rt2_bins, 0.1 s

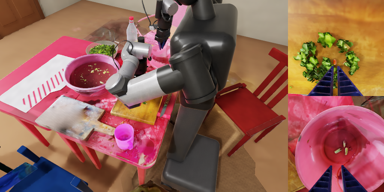R 245 -356 158, 12 -5 -99, -37 -93 0, 19. L 259 -16 65, 0 1 -100, 16 -99 -1, 9. Camera -8 623 793, 24 -62 -75, -93 -37 1

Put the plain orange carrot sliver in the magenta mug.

0 128 128 128 128 128 128 206 126 128 124 128 128 133 255
